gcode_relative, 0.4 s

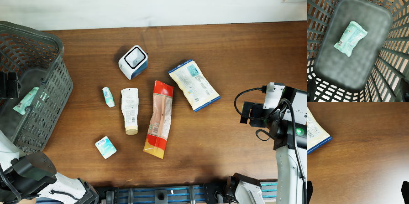R 245 -325 214, 54 -13 -83, -16 -99 4, 97. L 310 449 320, 36 9 -93, 5 -100 -8, 92. Camera 15 30 919, 36 -2 -93, -5 -100 0

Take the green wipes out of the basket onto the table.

T2 G91 G1 X11.5 Y27.9 Z-47.1 A-0.3 B1.7 C-9.0 S93.2
